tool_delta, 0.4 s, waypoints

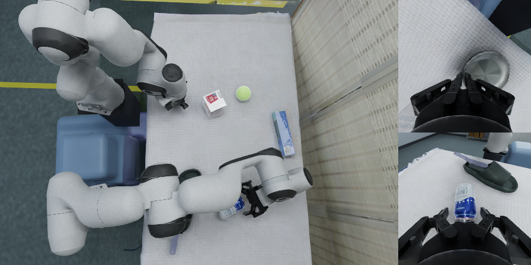R 165 1193 -67, -63 71 -31, -45 0 89, 84. L -98 1212 385, 0 100 0, -59 0 81, 8. Camera 1243, -1 98 19, 100 1 0

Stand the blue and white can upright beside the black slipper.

R500502533500500501500 L557426486500500500492
